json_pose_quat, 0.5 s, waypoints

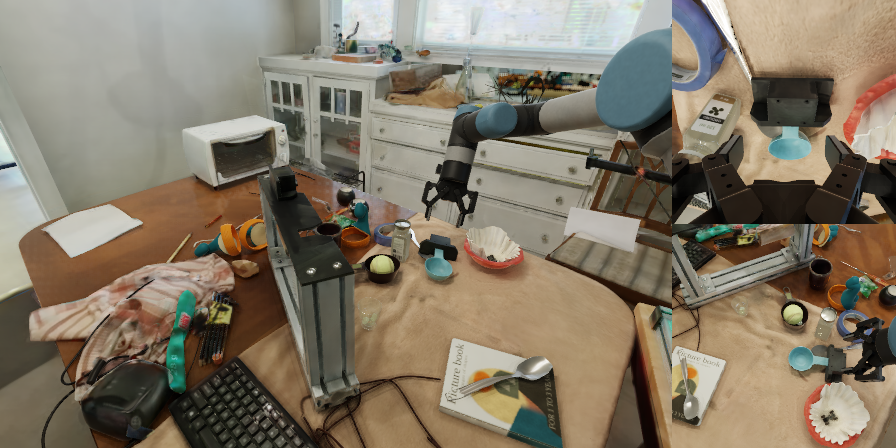R 691 -176 105, -17 49 -85, -84 -53 -14, 72. Camera 295 576 579, 63 -58 -51, -68 -73 -2
{"arm": {"position": [0.691, -0.176, 0.105], "rotation": [0.184, -0.852, 0.449, 0.197], "gripper": 0.072}}

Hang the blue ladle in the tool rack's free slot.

{"arm": {"position": [0.689, -0.175, 0.038], "rotation": [0.186, -0.853, 0.448, 0.194]}}
